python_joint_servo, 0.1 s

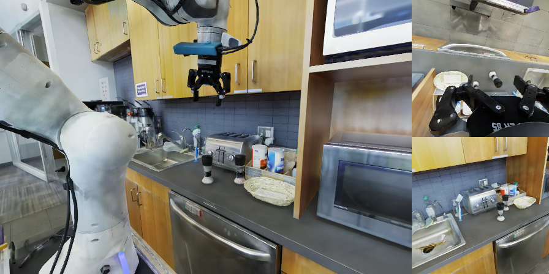R joints 2 -44 -12 -139 4 100 -16, 338 -35 419, 8 20 -98, -13 97 19, 87. Camera -118 -436 421, 73 66 -18, 66 -75 -3
arm.servo_j([0.027, -0.763, -0.202, -2.434, 0.062, 1.740, -0.271])
arm.gripper.move(0.087)

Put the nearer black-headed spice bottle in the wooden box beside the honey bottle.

arm.servo_j([0.032, -0.735, -0.190, -2.448, 0.062, 1.805, -0.261])
